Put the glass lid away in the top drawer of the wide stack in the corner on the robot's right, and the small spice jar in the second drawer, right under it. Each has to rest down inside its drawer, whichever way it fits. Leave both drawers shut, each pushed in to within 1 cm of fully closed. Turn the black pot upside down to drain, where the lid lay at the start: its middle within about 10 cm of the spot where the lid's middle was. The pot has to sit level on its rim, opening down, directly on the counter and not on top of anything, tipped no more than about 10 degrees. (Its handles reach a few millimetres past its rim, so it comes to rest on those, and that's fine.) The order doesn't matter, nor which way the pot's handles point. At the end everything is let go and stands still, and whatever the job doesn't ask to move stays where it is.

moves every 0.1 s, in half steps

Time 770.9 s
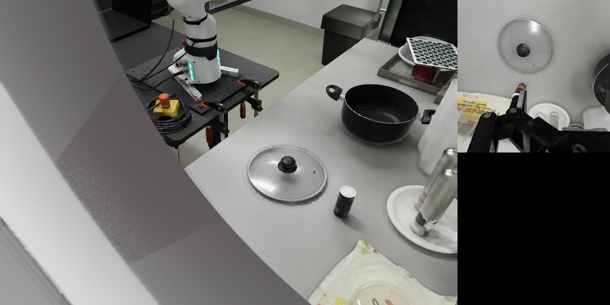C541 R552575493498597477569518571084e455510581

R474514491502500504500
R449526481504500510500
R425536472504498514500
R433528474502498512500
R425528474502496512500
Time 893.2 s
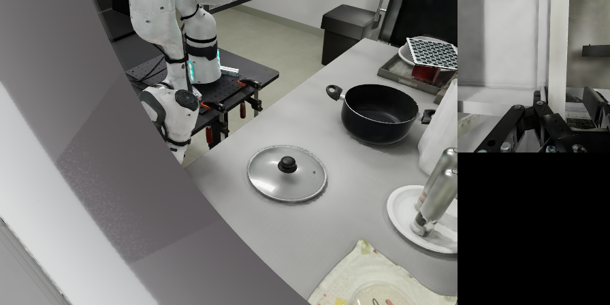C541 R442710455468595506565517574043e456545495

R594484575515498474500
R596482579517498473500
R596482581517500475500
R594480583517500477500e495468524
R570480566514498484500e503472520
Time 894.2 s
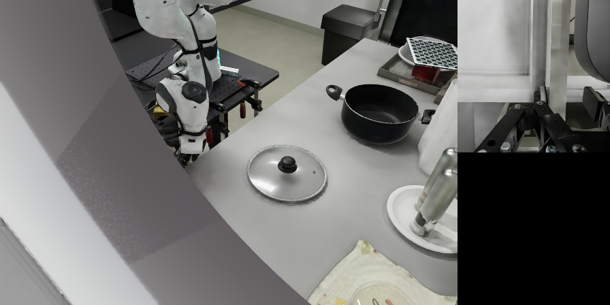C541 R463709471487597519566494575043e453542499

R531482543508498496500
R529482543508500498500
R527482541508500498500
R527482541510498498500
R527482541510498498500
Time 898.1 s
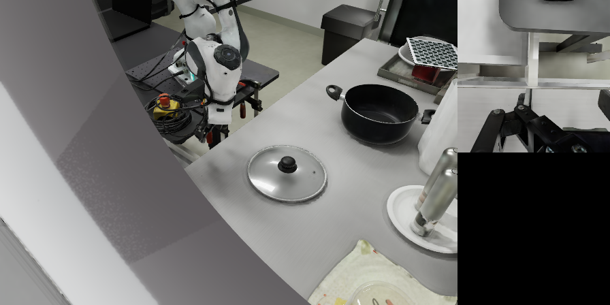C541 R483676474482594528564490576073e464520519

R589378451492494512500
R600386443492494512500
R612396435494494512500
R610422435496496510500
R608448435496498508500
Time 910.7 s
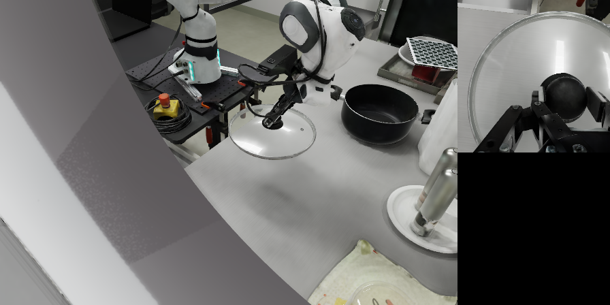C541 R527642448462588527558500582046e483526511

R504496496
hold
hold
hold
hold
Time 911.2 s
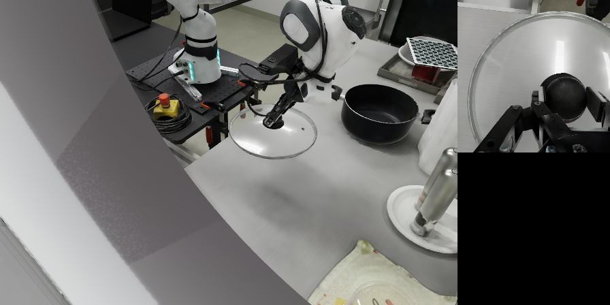C541 R527641447462589527558500582046e483526511

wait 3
R479502519508498496490
R457504539516494492490
R436504558520492489490
R436502556516492492490
R426500560516492490490
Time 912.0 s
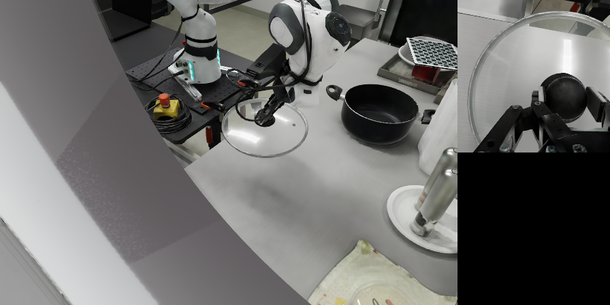C541 R521642453465587535555489583046e481525513

R424500564516490488490
R418502568516488484490
R432504556512490486490
R427512546508490486490
R423518538508490484490
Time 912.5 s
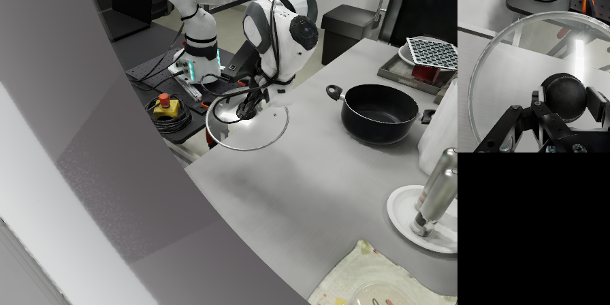C541 R508643461469584544549474583046e476520518

R413524536509488482490
R427520530506492484490
R423524524506492484490
R419526520506490484490
R410528517505488482490
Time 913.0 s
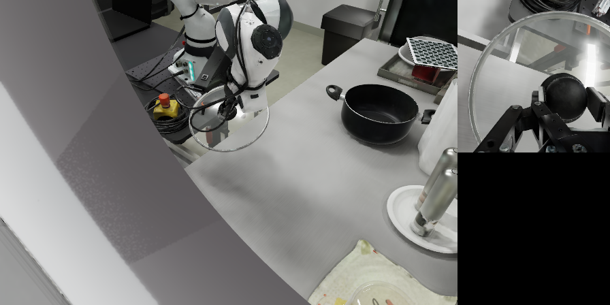C541 R493646464474583550541463583046e471519520

R426526514504492484490
R424528512502492484490
R422528508504490484490
R414532506503490482490
R428530506502492486490
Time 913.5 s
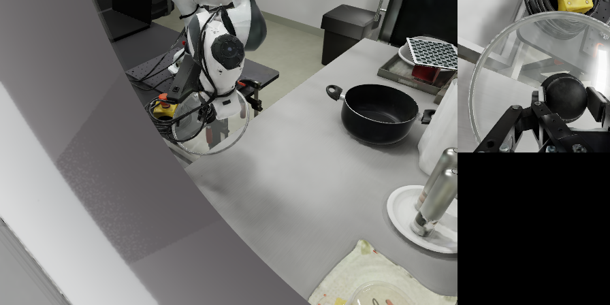C541 R478649465480582553533454583046e466519520

R424536502502492486490
R422540500504490484490
R414546496504488484490e469516483
R426542496502488488490e473514483
R424544492502488488490
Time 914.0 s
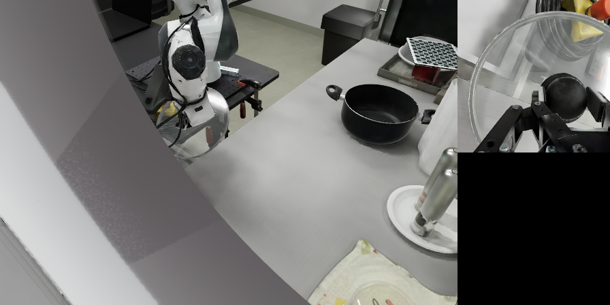C541 R464654466486581556525448582046e461521518

R424546488502488488490
R416548484504488486490
R428544484502490488490
R426550484502490490490
R424554484502490490490
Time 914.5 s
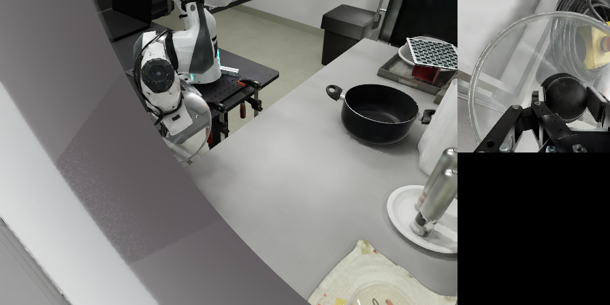C541 R451659464489580559517443581046e455525515

R418558484502490490490
R434550486500492492490
R434552488500492492490
R432556486500492494490
R428562486500492494490
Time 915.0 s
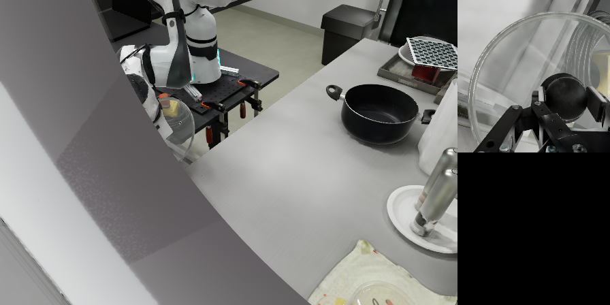C541 R438666463491579560512441580046e449530510

R424570486500492496490
R426578486498494498490
R428584486496494500490
R434588488494496504490
R438590490494496508490
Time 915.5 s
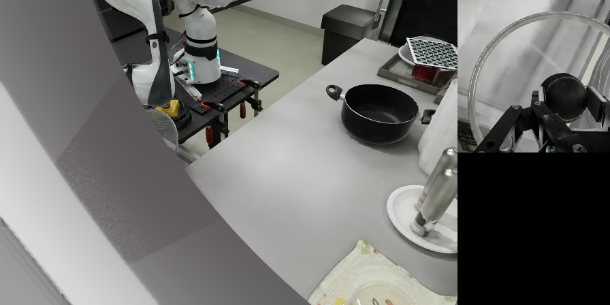C541 R424677462490579560511441580046e443538505

R442590494492500512490
R442590496489502518490
R448584501485506522490e493534478
R454576507483508527490
R466560513483510527490
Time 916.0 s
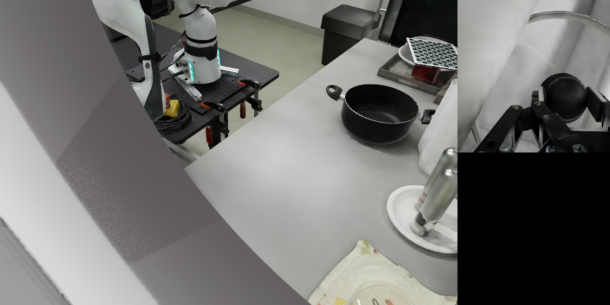C541 R414689461484581557519446582046e440545501

R476548517481510529490
R485538524481510527490
R491530530479510527490
R495524534479512525490
R499518536477512525490
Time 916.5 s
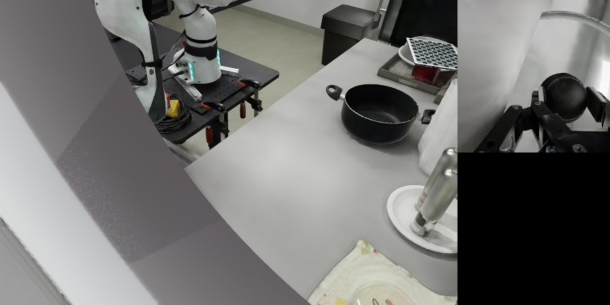C541 R408697463474583550535460585046e442546499

R503514538477512523490
R507512538477512523490
R513516538477514521490
R517522536477514519490
R521530533474516517490
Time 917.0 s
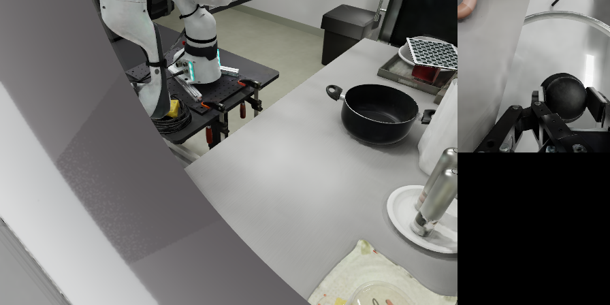C541 R406701467466584543548476585046e445546499

R525538531474516515490
R533554527474520513490
R539570525476520511490
R545586519478522507490
R546596517478520505490
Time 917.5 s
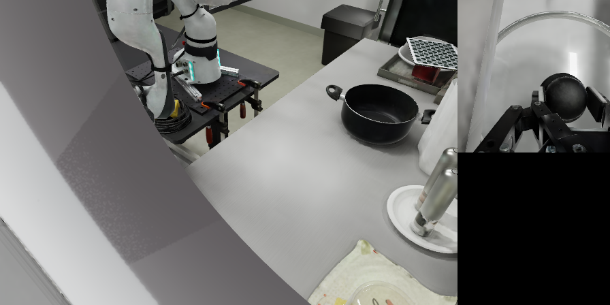C541 R408708468463585537559491580046e448548496

R538578513484514500490
R532572509486512500490
R526566505488510500490
R522554503488508500490
R520554505490504498490
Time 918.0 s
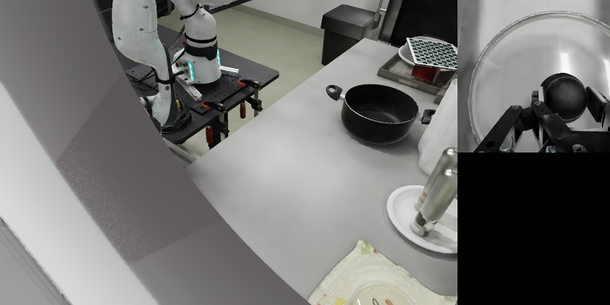C541 R412719469464587534566498575046e449557491

R520552509492504498490
R520550509492502496490
R520540511494502496490
R520536511494500496490
R518534511494500496490
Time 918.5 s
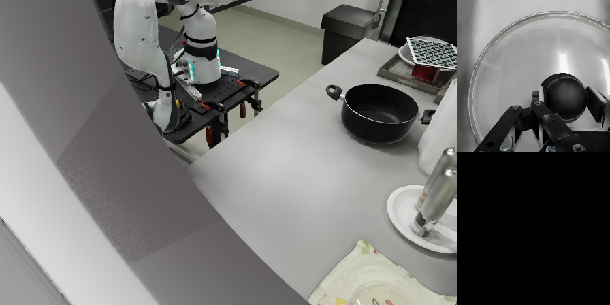C541 R412725468464587534567499574046e449562489

R518534511494500496490
R520536511494500496490
R520538513496500496490
R520534513
R520528513496500496490
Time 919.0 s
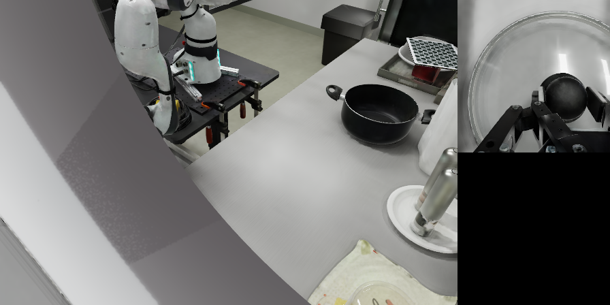C541 R412728468464587533567499574046e449564488

R520524513496500496490
R520518513494500496490
R520516515494500496490
R520516515496500496490
R521514519
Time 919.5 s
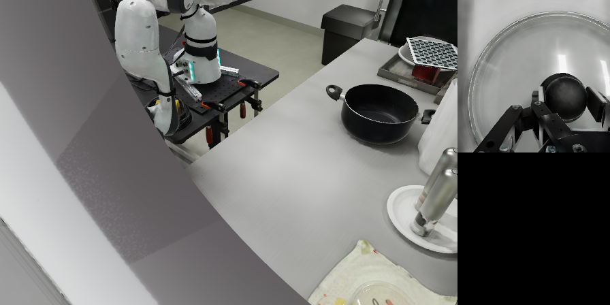C541 R413730468464588532567500575046e449566488

R517508518
R510502512
R506498506
R506498504
R504498504
